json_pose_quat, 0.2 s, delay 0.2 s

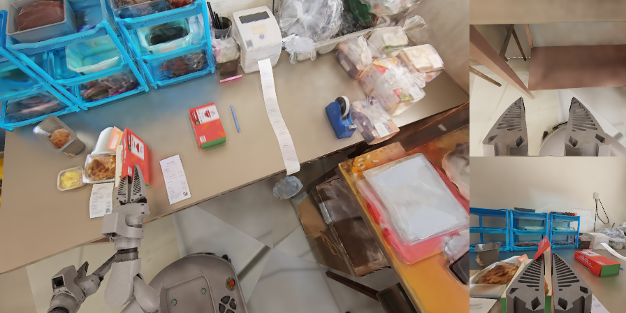R 671 -82 117, 98 -19 0, -19 -98 4, 18. L 454 213 -175, 52 -2 -85, -2 -100 2, 119. Base. Camera 384 -345 725, 35 -11 -93, -31 -95 0
{"right": {"position": [0.671, -0.082, 0.117], "rotation": [0.080, 0.705, -0.052, 0.703], "gripper": 0.018}, "left": {"position": [0.454, 0.213, -0.175], "rotation": [0.010, 0.963, -0.007, 0.270], "gripper": 0.119}, "base": [0.000, 0.000, 0.000]}

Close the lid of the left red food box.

{"right": {"position": [0.673, -0.060, 0.123], "rotation": [0.075, 0.703, -0.047, 0.706]}, "left": {"position": [0.454, 0.213, -0.176]}}
